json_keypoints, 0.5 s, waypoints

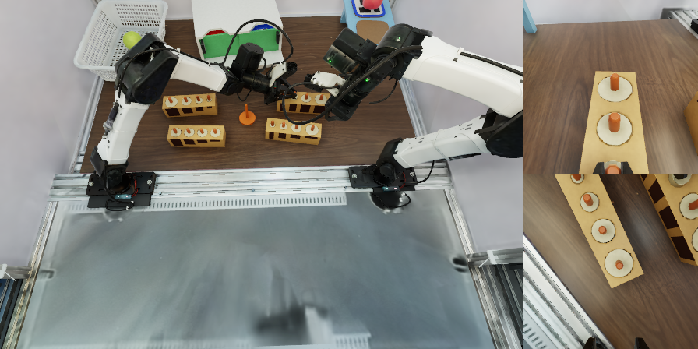R 124 -222 172, 14 20 -97, 82 -57 -1, 23. L 283 -139 68, -5 -92 -38, -100 5 0, 9. Camera -291 -23 746, 39 -1 -92, -3 -100 0
{"right": {"points": [107.5, -246.8, 288.0, 106.0, -209.8, 171.9, 141.6, -234.6, 171.6]}, "left": {"points": [288.8, -27.9, 113.8, 268.2, -138.1, 68.5, 297.1, -139.6, 68.4]}}

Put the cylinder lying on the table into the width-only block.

{"right": {"points": [107.1, -248.6, 300.4, 106.1, -211.0, 184.3, 141.9, -236.1, 184.1]}, "left": {"points": [288.3, -27.8, 112.1, 260.1, -137.2, 66.0, 304.1, -139.5, 65.6]}}
